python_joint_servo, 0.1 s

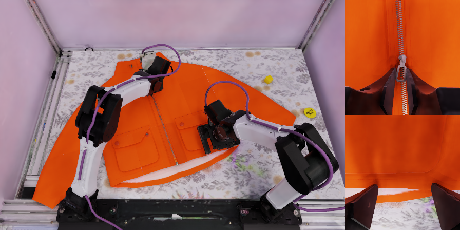R joints 34 91 48 -31 2 16, 232 -146 29, 25 12 -96, 31 -95 -3, 80. L joints -28 130 95 -21 -32 -32, 503 120 45, 68 23 -70, 27 -96 -5, 15. Camera -173 0 971, 50 2 -86, 1 -100 -2
right.servo_j([0.595, 1.591, 0.840, -0.543, 0.038, 0.271])
right.gripper.move(0.080)
left.servo_j([-0.496, 2.264, 1.657, -0.364, -0.551, -0.565])
left.gripper.move(0.015)

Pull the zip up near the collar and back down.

right.servo_j([0.601, 1.627, 0.798, -0.469, 0.082, 0.310])
left.servo_j([-0.578, 2.181, 1.515, -0.319, -0.581, -0.660])
left.gripper.move(0.000)
